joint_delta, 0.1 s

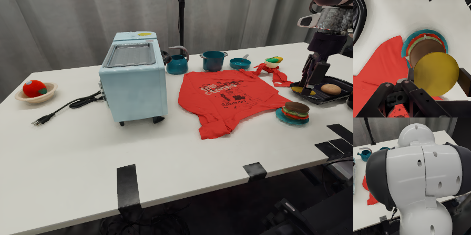R joints -20 8 -3 -137 9 140 -73, 436 -173 107, -7 12 -99, -67 73 14, 64. Camera 137 378 391, 73 -28 -62, -38 -93 -3

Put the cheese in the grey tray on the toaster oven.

R502495500496491500517490
